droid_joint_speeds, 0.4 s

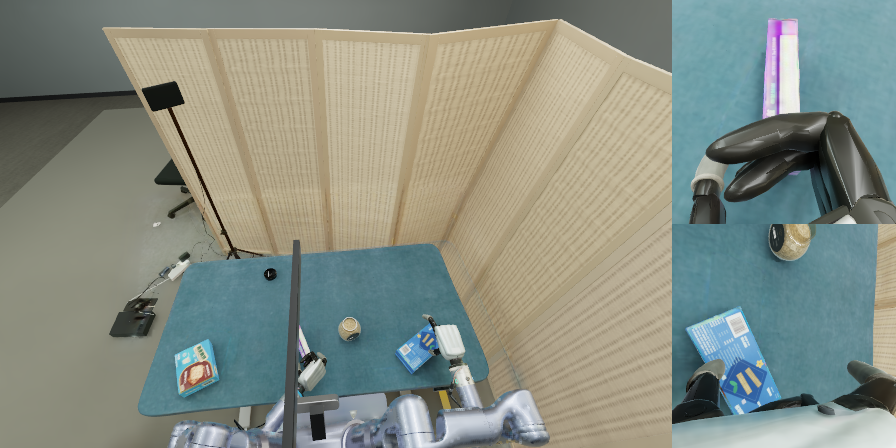R joints -2 -63 3 -94 -95 95 -2, 300 -400 236, 50 36 -79, 83 7 55, 104, tips 1 72 132, -8 165 132, -17 81 89, -32 82 77, -48 77 69. L joints -14 -112 -6 -98 92 51 128, 294 44 89, 62 20 -76, 37 -93 6, 72, tips 14 81 130, 28 145 142, 39 79 103, 47 80 80, 66 76 77. Camera -76 -56 1246, 69 -4 -73, -7 -100 -2

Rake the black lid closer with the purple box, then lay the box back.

[0.00, 0.00, 0.00, 0.00, 0.00, 0.00, 0.00, 0.00, 0.000, 0.000, 0.000, 0.000, 0.000, 0.000, 0.000, 0.000, 0.000, 0.000, 0.000, 0.000, 0.000, 0.000, 0.000, -0.03, -0.11, 0.05, 0.31, 0.14, 0.07, -0.26, 0.33, 0.000, 0.000, 0.000, 0.000, 0.000, 0.000, 0.000, 0.000, 0.000, 0.000, 0.000, 0.000, 0.000, 0.000, 0.000]
